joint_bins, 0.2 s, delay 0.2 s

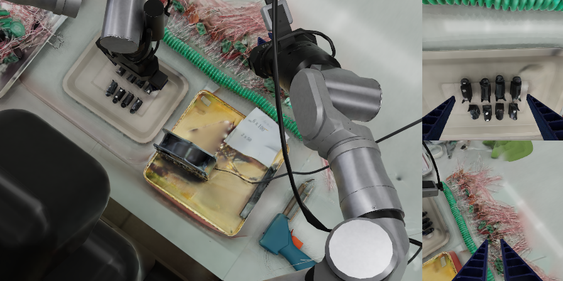R joints -97 -62 97 -87 54 -28 57, 518 -67 219, 35 61 -71, 87 -50 -1, 20. L joints -75 48 -85 -88 84 69 29, 345 145 33, -7 0 -100, 1 -100 0, 102. Camera 156 -201 1197, 14 10 -98, 58 -81 0

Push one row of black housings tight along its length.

128 128 128 128 128 128 128 47 129 126 127 130 127 127 129 252
